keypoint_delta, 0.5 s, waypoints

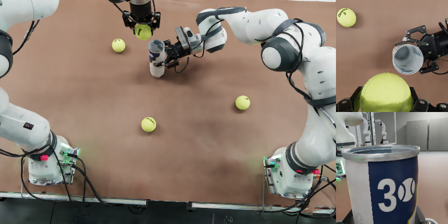R -48 1001 723, -94 17 -30, -30 2 95, 74. L -85 792 699, 0 100 0, 100 0 -4, 63. Camera 1124, 1 91 40, 100 -2 0

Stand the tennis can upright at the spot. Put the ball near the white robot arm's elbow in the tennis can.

R500500500488501538512499462 L539547526460501501540501497
